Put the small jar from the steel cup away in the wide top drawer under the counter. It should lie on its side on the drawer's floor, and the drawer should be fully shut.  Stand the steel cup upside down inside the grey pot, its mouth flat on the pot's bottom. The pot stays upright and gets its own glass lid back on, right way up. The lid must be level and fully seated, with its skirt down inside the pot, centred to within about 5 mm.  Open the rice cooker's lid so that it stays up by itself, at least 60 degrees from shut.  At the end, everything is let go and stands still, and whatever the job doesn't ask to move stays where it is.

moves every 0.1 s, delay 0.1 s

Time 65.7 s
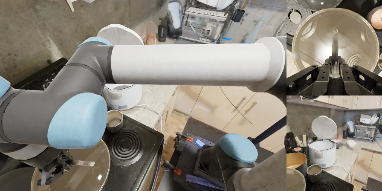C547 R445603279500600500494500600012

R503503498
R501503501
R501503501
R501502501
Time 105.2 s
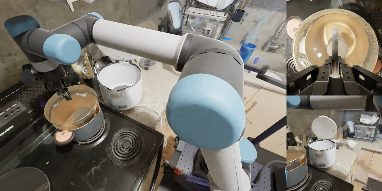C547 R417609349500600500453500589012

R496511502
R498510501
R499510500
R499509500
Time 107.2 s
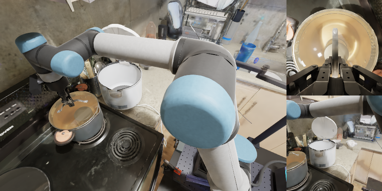C547 R416621350501600500453500588012

R500502500
R499501501
R500502501
R500502501
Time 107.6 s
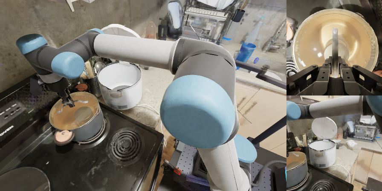C547 R416622350501600500453500588012

hold
hold
hold
hold
R500499501500500500540
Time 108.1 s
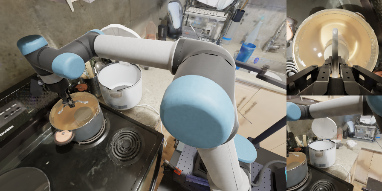C547 R415622350501600500453500588012

R500499501500500500540
R500499501500500500540
R500499500500500500540
R503485501500500500540
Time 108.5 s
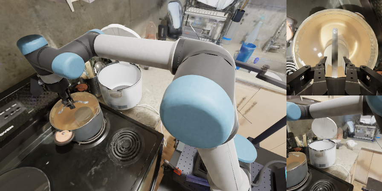C547 R415622350501600500453500588038

R505471501500500500540
R514456502500500500530
R520452502500500500519
R529450504500500500507
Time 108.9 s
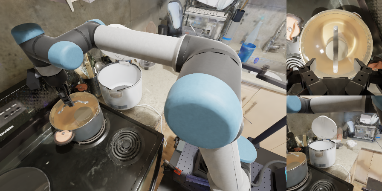C547 R419612350501600500453500588081

R532451505
R523468503
R510485501
hold
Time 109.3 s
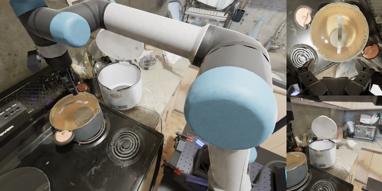C547 R428597352501600500453500589085

hold
hold
hold
hold
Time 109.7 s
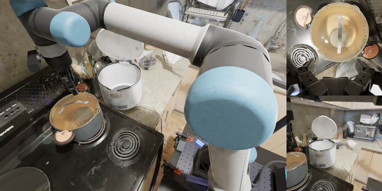C547 R428597352501600500453500589085

hold
hold
hold
hold
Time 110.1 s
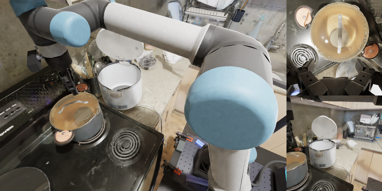C547 R428597352501600500453500589085

hold
hold
hold
hold
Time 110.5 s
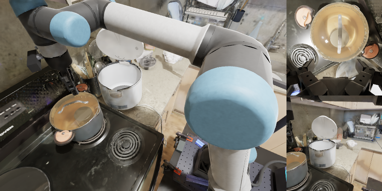C547 R428597352501600500453500588085

done
